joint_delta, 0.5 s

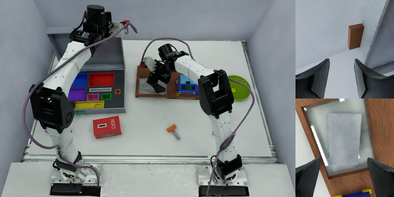R joints 26 132 105 -41 -21 -43, 439 -44 55, 14 48 -87, 96 -27 1, 85. L joints -15 108 106 -26 -17 81, 552 241 346, 90 6 -44, -44 -3 -90, 45. Camera -166 6 976, 49 0 -87, 1 -100 0

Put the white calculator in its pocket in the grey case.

R502510481531500508501 L500500500500500500499
